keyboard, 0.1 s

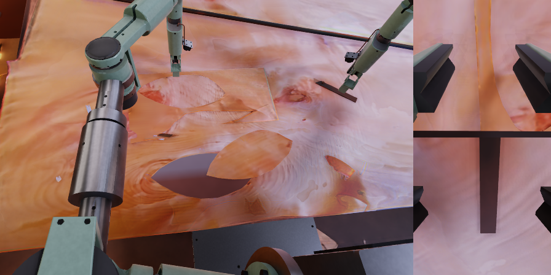R 522 692 568, 0 100 1, 52 -1 85, 75. L -62 720 629, -2 100 -1, 9 -1 -100, 48. Camera 755, 6 89 44, 100 -6 0

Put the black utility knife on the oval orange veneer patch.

L> z2
